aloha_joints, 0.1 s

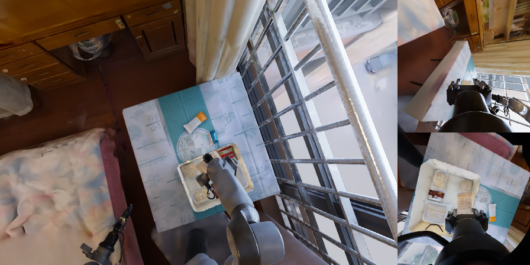R joints -90 -69 9 119 61 7 -19, 352 -368 122, 12 -1 -99, 99 0 12, 57. L joints 32 -20 22 -120 -151 21 -15, 416 48 156, 38 -82 -43, 18 -39 90, 46. Camera 413 -333 1361, 7 -6 -100, -62 -79 1
[0.550, -0.342, 0.384, -2.090, -2.636, 0.358, -0.261, 0.52, -1.569, -1.213, 0.159, 2.082, 1.069, 0.114, -0.329, 0.65]

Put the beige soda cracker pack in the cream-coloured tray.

[0.550, -0.342, 0.384, -2.090, -2.636, 0.358, -0.261, 0.52, -1.609, -1.190, 0.177, 2.125, 1.195, 0.012, -0.254, 0.60]
